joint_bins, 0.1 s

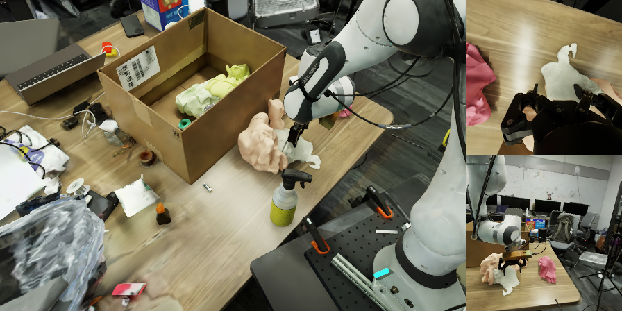R joints -1 28 -2 -135 0 163 -36, 497 -22 47, -1 0 -100, -54 84 1, 84. Camera -71 504 952, 53 -27 -81, -44 -90 0

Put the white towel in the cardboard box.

129 129 128 128 128 128 128 243
